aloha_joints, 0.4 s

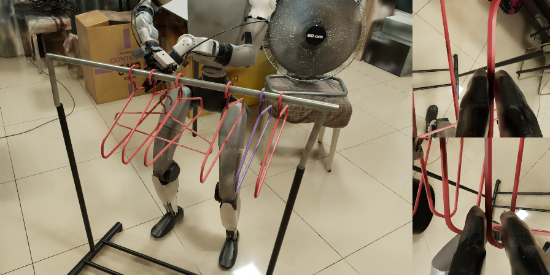R joints 9 -51 18 -26 90 36 -11, 222 -102 813, 52 58 -63, 20 -80 -57, 14. L joints -32 4 -37 3 -83 30 55, 323 -88 838, 60 -47 -65, -9 -84 53, 6. Camera 1146 467 1317, -77 -33 -55, -42 91 5
[-0.561, 0.072, -0.650, 0.049, -1.452, 0.532, 0.952, 0.08, 0.164, -0.891, 0.315, -0.459, 1.562, 0.624, -0.194, 0.18]

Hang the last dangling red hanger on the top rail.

[-0.560, 0.072, -0.650, 0.049, -1.452, 0.532, 0.952, 0.00, 0.395, -0.947, 0.199, -0.496, 1.264, 0.397, 0.133, 0.34]
